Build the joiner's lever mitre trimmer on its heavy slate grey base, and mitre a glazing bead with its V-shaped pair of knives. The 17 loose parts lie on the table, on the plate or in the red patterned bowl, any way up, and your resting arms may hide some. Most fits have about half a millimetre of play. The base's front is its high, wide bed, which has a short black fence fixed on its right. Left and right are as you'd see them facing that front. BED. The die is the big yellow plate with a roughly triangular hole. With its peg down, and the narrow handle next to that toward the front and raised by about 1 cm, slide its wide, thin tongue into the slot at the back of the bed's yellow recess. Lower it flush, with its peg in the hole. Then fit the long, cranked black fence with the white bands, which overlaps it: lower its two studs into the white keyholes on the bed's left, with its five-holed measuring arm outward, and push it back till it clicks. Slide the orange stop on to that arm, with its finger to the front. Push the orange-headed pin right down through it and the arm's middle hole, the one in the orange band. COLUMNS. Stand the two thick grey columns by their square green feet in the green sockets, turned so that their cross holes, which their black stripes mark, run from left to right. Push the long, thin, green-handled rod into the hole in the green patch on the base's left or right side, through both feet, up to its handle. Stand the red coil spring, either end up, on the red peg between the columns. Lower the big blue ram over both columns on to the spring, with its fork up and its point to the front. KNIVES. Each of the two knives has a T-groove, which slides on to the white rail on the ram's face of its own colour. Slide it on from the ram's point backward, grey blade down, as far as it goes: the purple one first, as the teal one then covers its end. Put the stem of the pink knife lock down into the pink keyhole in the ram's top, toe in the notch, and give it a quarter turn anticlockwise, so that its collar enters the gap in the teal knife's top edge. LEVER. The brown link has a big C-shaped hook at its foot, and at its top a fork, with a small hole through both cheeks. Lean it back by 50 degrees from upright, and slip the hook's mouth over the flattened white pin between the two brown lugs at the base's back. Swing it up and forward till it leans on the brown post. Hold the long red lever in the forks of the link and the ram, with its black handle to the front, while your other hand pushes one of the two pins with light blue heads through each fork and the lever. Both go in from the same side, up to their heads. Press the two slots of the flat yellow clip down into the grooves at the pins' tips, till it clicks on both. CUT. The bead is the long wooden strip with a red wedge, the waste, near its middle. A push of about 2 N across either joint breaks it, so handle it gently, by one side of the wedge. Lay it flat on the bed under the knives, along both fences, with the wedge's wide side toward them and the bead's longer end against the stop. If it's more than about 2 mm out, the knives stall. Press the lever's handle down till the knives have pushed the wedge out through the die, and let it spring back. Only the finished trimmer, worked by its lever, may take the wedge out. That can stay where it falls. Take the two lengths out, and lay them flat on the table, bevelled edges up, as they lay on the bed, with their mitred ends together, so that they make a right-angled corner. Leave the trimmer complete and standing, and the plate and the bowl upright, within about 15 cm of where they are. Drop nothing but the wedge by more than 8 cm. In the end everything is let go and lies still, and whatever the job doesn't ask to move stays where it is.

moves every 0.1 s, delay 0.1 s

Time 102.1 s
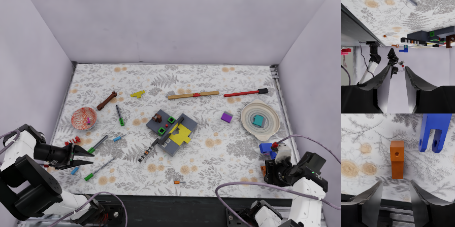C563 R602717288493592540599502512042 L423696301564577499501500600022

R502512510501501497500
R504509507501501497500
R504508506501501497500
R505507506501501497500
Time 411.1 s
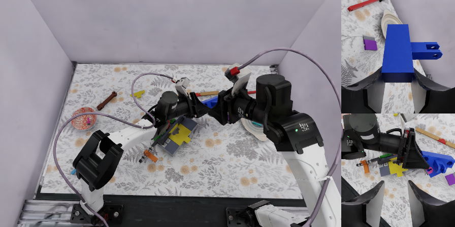C563 R532640329440553560577519561036 L536681351587520546542422454036

R473526529 L458465493491494487490
R472527528 L455466491491493487490
R473527527 L454466490490492486490
R479521520 L463468490494494487490
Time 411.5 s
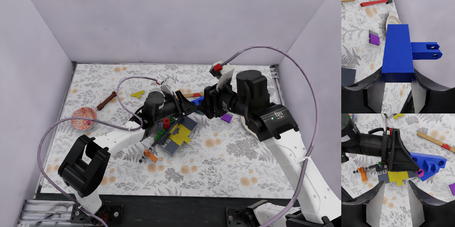C563 R524647337439553559577519561036 L524680351583522551541414471036

R480521517 L467469491494495487490
R482519514 L471473491496496488490
R485517511 L476475491497497490490
R485518510 L477475491499497490490
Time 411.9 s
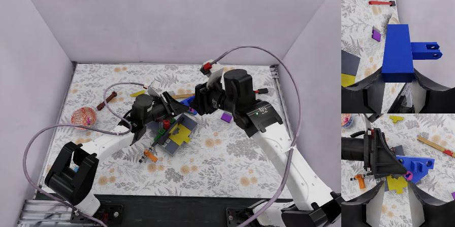C563 R519652342440553560577519561036 L514679349580524555538409485036

R487519509 L481472492501498490490
R489517507 L482474491501498491490
R490517506 L483475493502499491490
R491516504 L486474494503499491490
